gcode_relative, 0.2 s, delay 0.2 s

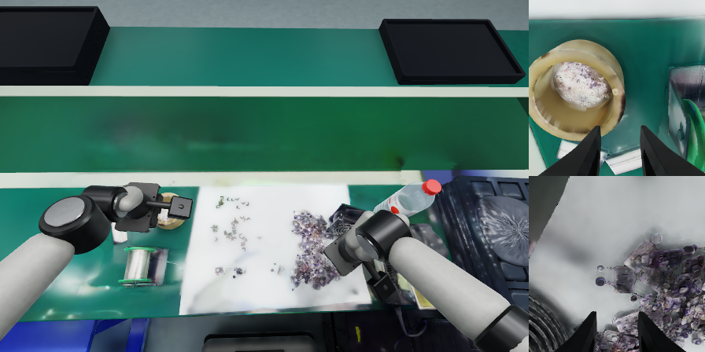R 452 -196 45, 0 -1 -100, -55 83 0, 27. L 537 247 101, 0 0 -100, -100 7 0, 26. Camera 377 3 666, 43 -3 -90, -2 -100 2

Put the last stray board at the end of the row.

T1 G91 G1 X0.2 Y-1.2 Z-4.6 A-0.2 B0.0 C0.1 S27.1
T2 G91 G1 X0.0 Y0.0 Z0.0 A0.0 B0.0 C0.0 S25.0
